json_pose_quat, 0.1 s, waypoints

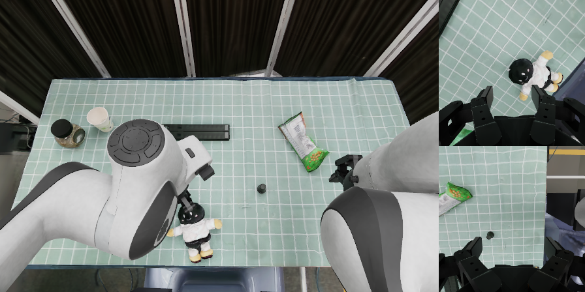R 329 -258 316, -2 0 -100, -100 1 2, 85. L 358 83 231, 1 0 -100, -78 -62 -1, 53. Camera 239 -25 839, 37 2 -93, 3 -100 -1
{"right": {"position": [0.329, -0.258, 0.316], "rotation": [0.006, 0.704, -0.710, -0.009], "gripper": 0.085}, "left": {"position": [0.358, 0.083, 0.231], "rotation": [0.002, -0.900, 0.436, -0.005], "gripper": 0.053}}

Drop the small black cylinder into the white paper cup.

{"left": {"position": [0.377, 0.021, 0.198], "rotation": [-0.010, -0.944, 0.329, -0.002]}}
